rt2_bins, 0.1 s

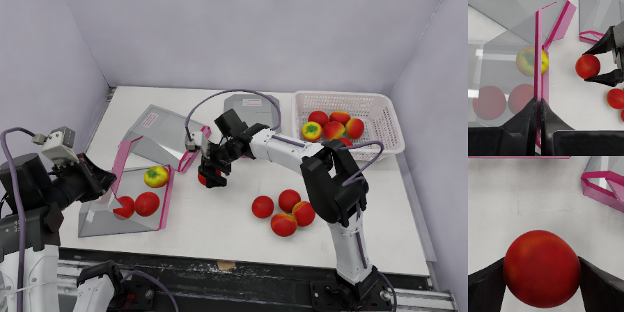R 330 74 82, -3 73 -68, 100 1 -3, 71. L 219 287 259, 86 -20 -48, 0 -92 39, 3. Camera -129 -27 838, 57 3 -82, 1 -100 -3

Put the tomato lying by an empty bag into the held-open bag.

0 125 133 130 131 128 127 157 128 128 128 128 128 128 255
